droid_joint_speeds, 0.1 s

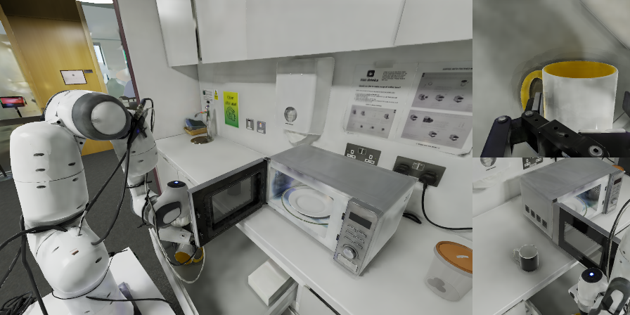R joints 8 10 3 -165 2 172 -24, 321 63 -138, -4 0 -100, -53 84 2, 88. Camera 44 -541 593, 66 63 -42, 68 -73 -3

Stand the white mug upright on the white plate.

[0.01, 0.12, -0.01, 0.03, 0.00, 0.10, 0.00, 0.00]
